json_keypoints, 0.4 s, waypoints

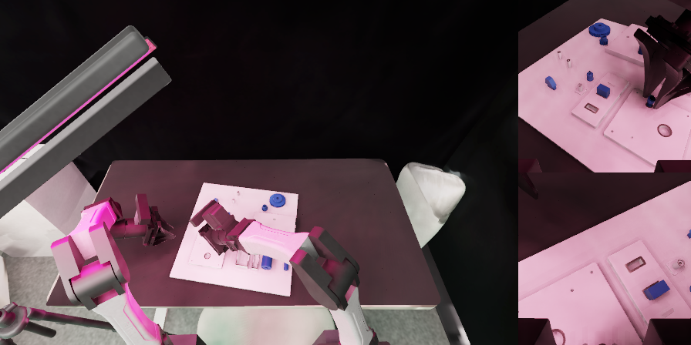R 319 131 37, 41 49 -77, 76 -65 0, 23. L 347 286 76, 33 -82 -48, -93 -38 0, 28. Camera -89 2 882, 65 -1 -76, -3 -100 -1
{"right": {"points": [270.0, 72.2, 129.8, 302.9, 144.8, 37.5, 335.7, 117.1, 37.4]}, "left": {"points": [307.5, 383.9, 132.7, 324.5, 276.9, 75.6, 369.3, 295.0, 75.4]}}

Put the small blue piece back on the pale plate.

{"right": {"points": [266.5, 68.6, 165.0, 313.3, 140.2, 80.2, 328.6, 127.3, 80.2]}, "left": {"points": [307.3, 383.8, 132.7, 324.1, 276.9, 75.5, 369.1, 295.1, 75.3]}}
